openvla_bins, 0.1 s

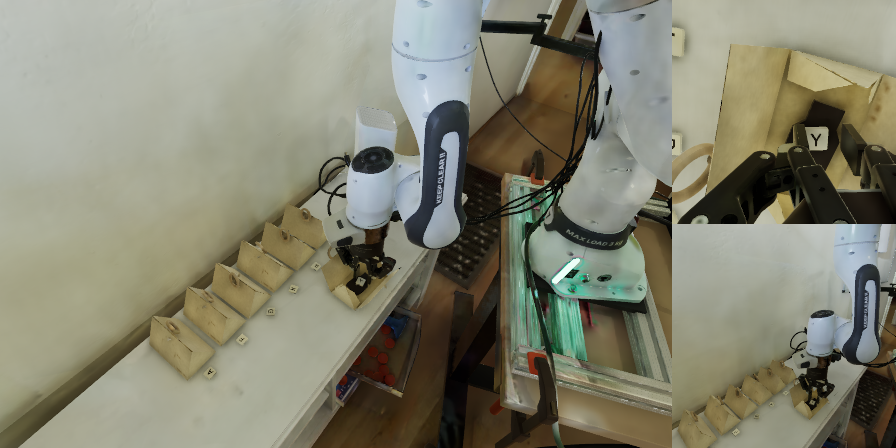R 64 121 877, 0 67 74, 89 33 -30, 31. Camera 764, 0 -66 -75

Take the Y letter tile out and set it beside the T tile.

128 128 128 128 128 128 92
